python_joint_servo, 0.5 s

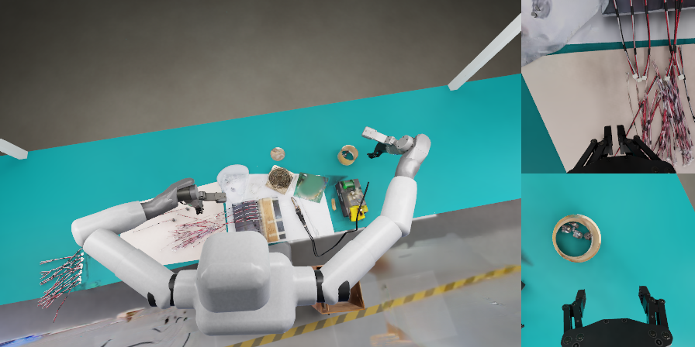R joints 83 53 -102 -25 29 -7 60, 566 -578 165, 43 10 -89, 81 -47 34, 71. L joints -94 57 120 -116 -37 58 -38, 323 234 75, 1 0 -100, -99 -14 -1, 8. Camera 55 -49 1254, 34 0 -94, -3 -100 -1
right.servo_j([1.445, 0.928, -1.777, -0.437, 0.512, -0.126, 1.039])
right.gripper.move(0.071)
left.servo_j([-1.638, 0.992, 2.089, -2.017, -0.648, 1.011, -0.670])
left.gripper.move(0.008)

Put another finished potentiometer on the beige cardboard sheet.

right.gripper.move(0.072)
left.servo_j([-1.500, 0.846, 1.926, -2.031, -0.813, 1.184, -0.493])
